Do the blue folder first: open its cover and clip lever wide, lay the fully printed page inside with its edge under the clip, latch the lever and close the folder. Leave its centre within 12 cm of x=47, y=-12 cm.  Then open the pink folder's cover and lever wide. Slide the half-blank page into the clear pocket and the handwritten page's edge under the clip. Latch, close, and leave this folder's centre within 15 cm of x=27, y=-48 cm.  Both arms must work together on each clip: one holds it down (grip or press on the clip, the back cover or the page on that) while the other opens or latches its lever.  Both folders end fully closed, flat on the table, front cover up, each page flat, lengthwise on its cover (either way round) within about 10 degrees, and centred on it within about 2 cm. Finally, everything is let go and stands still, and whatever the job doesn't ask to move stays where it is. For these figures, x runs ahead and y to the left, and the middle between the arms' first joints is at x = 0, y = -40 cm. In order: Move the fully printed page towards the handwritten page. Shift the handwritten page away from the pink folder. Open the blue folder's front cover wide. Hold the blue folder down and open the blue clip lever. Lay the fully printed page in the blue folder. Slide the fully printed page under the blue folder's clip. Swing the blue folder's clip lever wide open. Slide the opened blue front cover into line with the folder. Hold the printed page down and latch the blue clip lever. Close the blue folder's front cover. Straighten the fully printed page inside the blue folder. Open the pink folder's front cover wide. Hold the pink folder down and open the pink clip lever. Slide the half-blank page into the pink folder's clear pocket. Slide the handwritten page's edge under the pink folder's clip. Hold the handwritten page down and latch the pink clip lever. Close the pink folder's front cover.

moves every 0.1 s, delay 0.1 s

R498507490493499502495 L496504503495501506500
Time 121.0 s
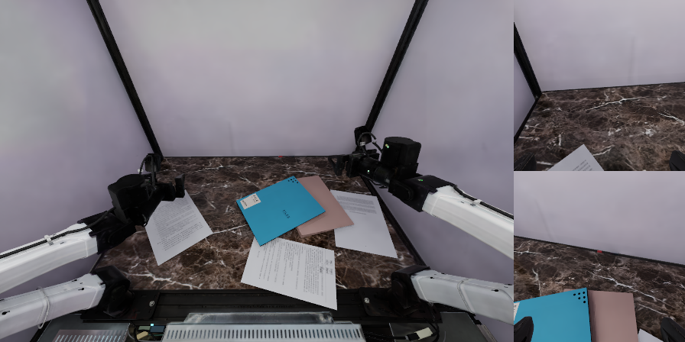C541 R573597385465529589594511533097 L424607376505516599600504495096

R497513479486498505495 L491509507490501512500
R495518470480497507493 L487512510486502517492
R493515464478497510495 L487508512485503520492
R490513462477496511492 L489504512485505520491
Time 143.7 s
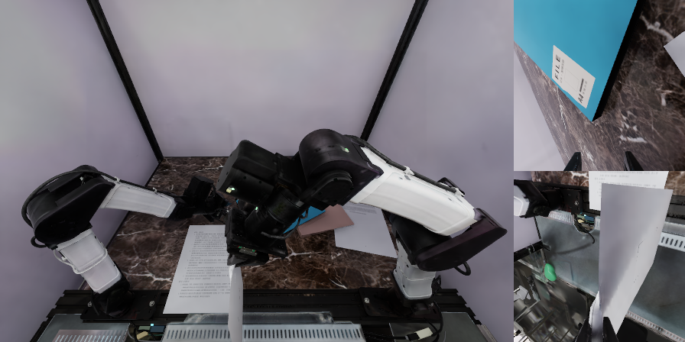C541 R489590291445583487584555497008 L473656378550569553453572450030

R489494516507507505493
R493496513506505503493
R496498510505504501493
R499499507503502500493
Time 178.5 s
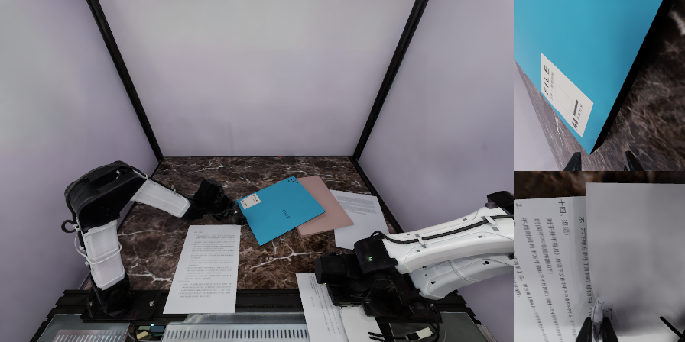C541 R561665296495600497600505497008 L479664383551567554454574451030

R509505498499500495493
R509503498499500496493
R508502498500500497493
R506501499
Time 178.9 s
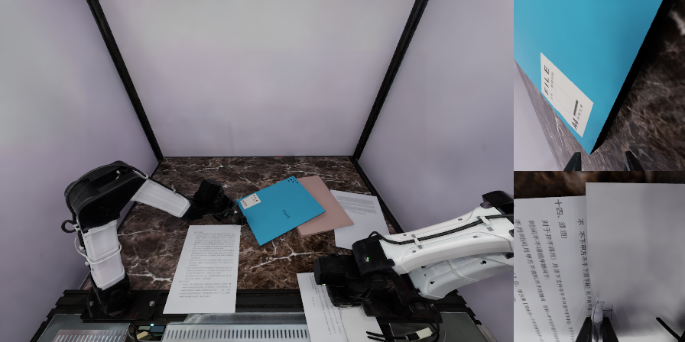C541 R561666296497600497600503497008 L479664383551567554454574451030

R504501499
R503500499
R503500499
R503500500
R502500500
hold
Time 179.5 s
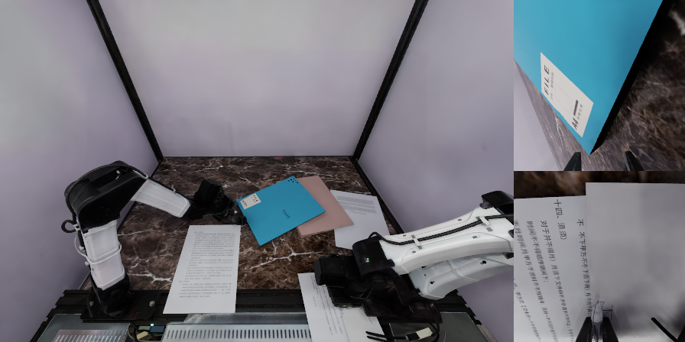C541 R562666296497600496600502497008 L479664383551567554454574451030

hold
hold
hold
R498498500
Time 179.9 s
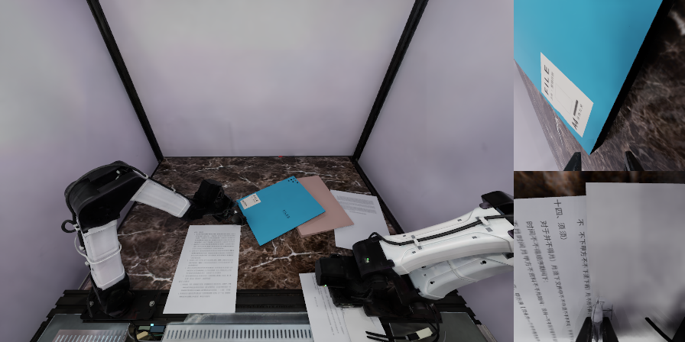C541 R563667296499600496600501497008 L479664383551567554454574451030

R497498500
R496498500
R496498500
R496498500
R493494499
R489489498
R479488498
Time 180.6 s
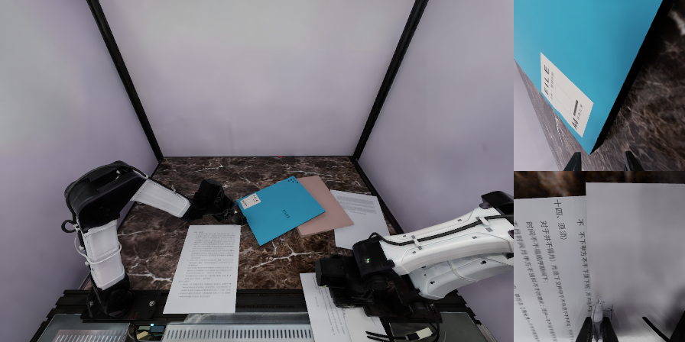C541 R564667295500600497600500497008 L479664383551567554454574451030

R468487499
R458491499
R455495499
R452497500
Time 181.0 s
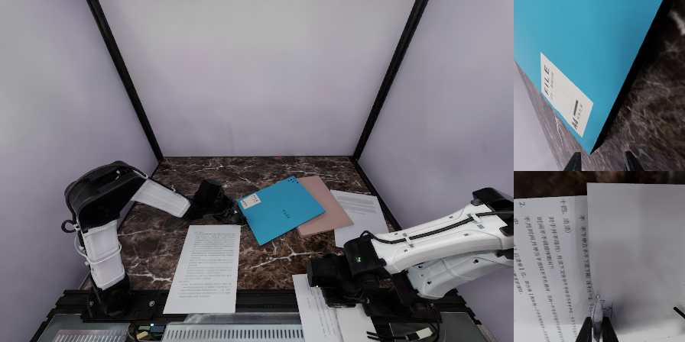C541 R556664295500600497600500497008 L479664383551567554454574451030

R450497500
R449497500
R448497500500500503493
R449498500
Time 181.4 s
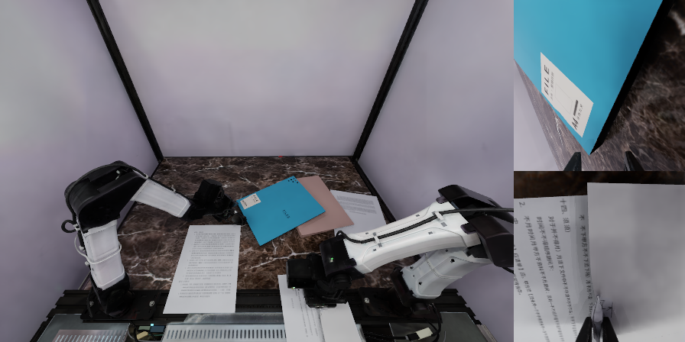C541 R545663295502600497600498497008 L479664383551567554454574451030

R450498500
R451499499
R451499499
R461490499
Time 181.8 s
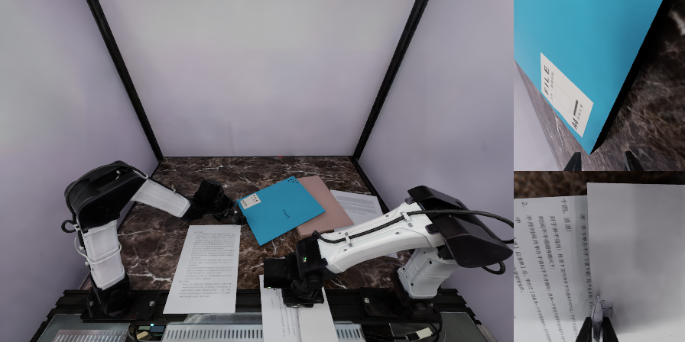C541 R528663295499600497600501497008 L479664383551567554454574451030

R471481500
R489470500
R501465500
R515466500
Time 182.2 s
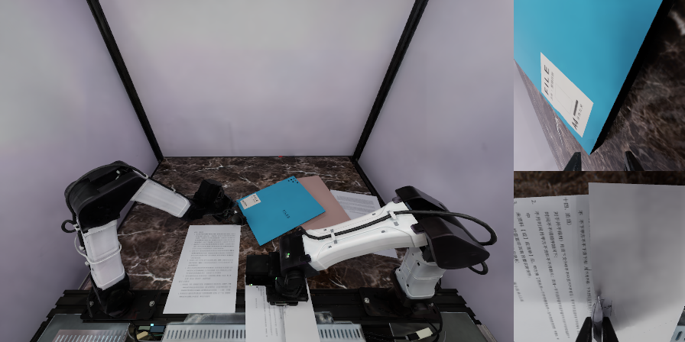C541 R519658295497600497600503496008 L479664383551567554454574451030

R522462500
R526462501
R530466501
R537478501
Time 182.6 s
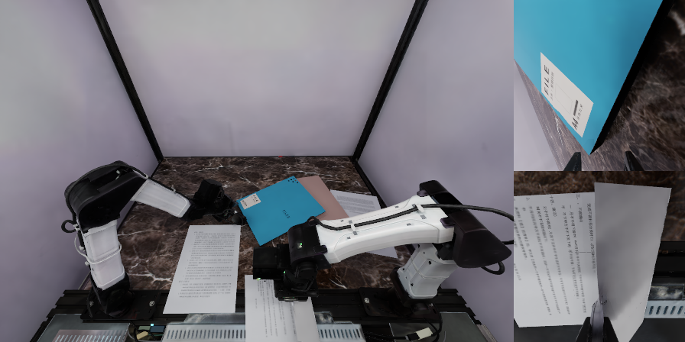C541 R525648295498600497600502496008 L479664383551567554454574451030

R542487501
R542495502
R540498502
R537504502
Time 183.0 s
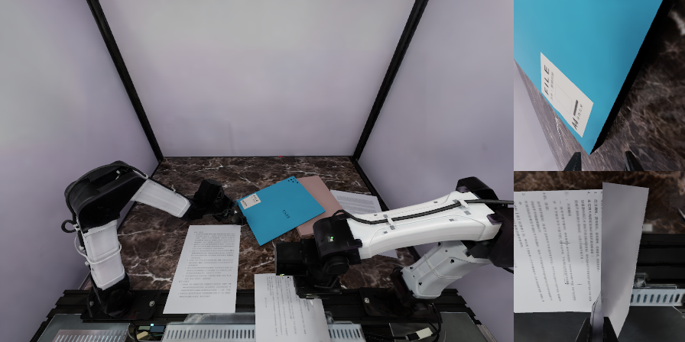C541 R537644295498600497600502497008 L479664383551567554454574451030

R535508502
R532513502
R528516502
R523519503
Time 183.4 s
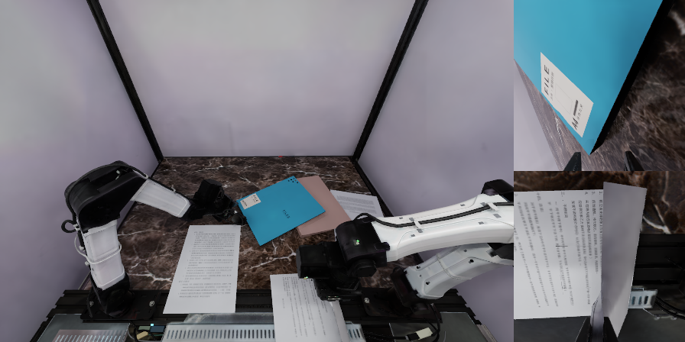C541 R550647294501600497600499497008 L479664383551567554454574451030

R519521503
R515523503500499503493
R512523503500499504493
R505516503500499504493
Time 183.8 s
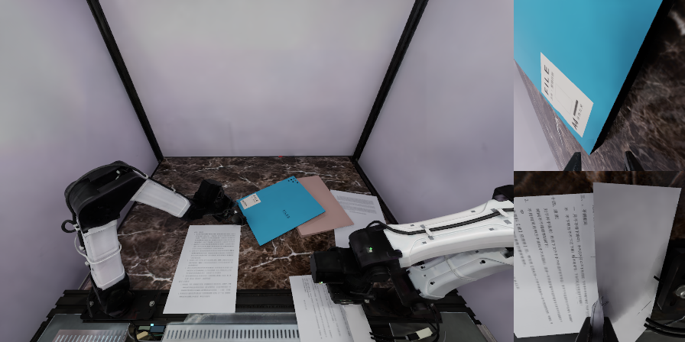C541 R559653294502600497600497496008 L479664383551567554454574451030

R501514503500499504493
R498513503500499504493
R499513503500499503493
R499512503500499503493
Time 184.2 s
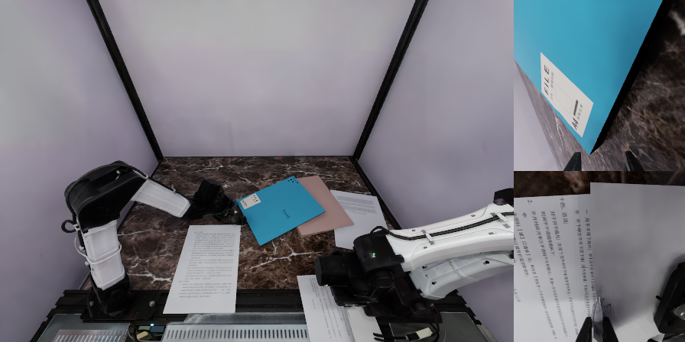C541 R563659294502600497600498496008 L479664383551567554454574451030

R497510502500499504493
R497510502500499504493
R497509502500498503493
R496509502500498503493
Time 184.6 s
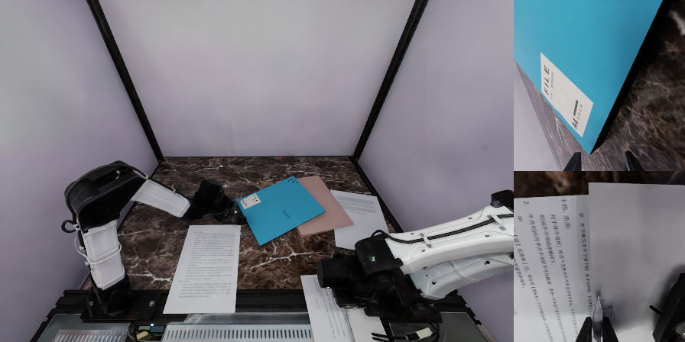C541 R564662294501600497600498496008 L479664383551567554454574451030

R496509502500499503493
R496509502
R496506502
R495504503
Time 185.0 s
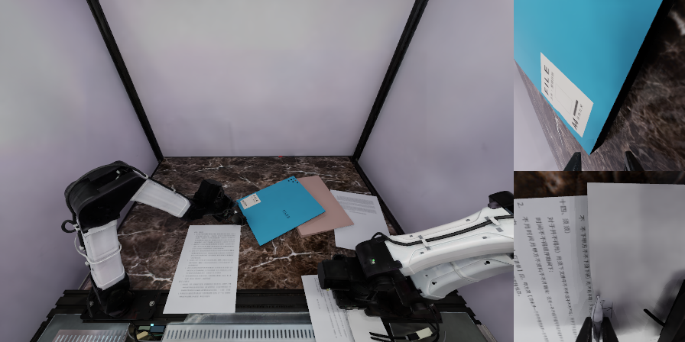C541 R564664294500600497600500496008 L479664383551567554454574451030

R496503503
R496503502
R497502502
R497502502
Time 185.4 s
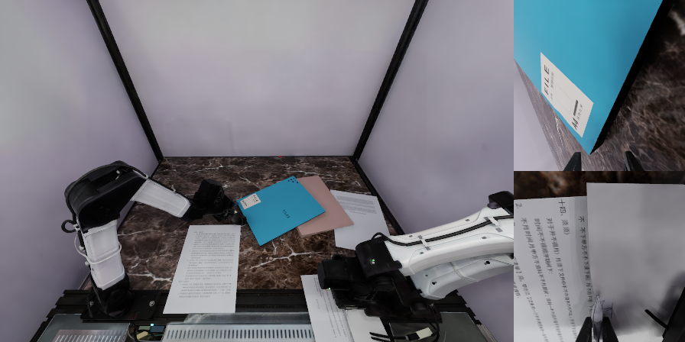C541 R564664294500600497600500496008 L479664383551567554454574451030

R498502502
R499502501
hold
hold
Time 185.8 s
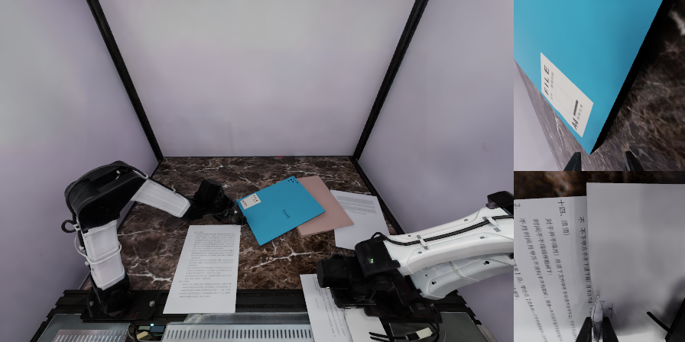C541 R563665295499600497600501497008 L479664383551567554454574451030

hold
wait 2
R493496501
R486492502
R477489503
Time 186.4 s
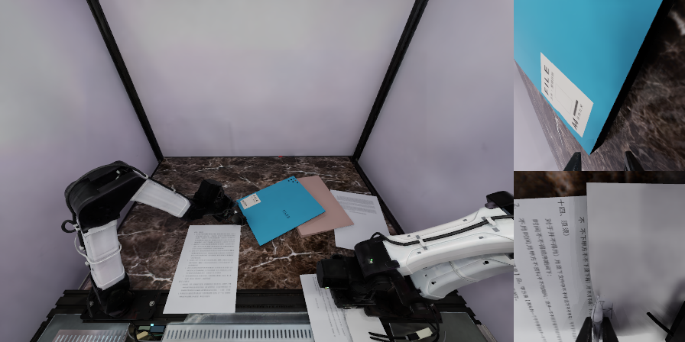C541 R563665295500600497600500497008 L479664383551567554454574451030

R468485504501500502493
R460486503
R457490502
R453492501
